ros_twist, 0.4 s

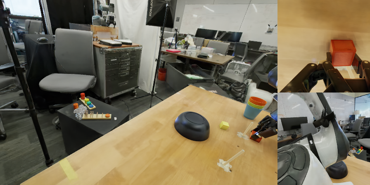R 387 -331 23, 34 6 -94, -18 98 0, 37. Camera 430 436 440, 63 -63 -45, -67 -74 9

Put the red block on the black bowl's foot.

twist: {linear: {x: 0.006, y: 0.004, z: 0.164}, angular: {x: 0.00, y: 0.01, z: -0.16}}
gripper: {position: 0.000}
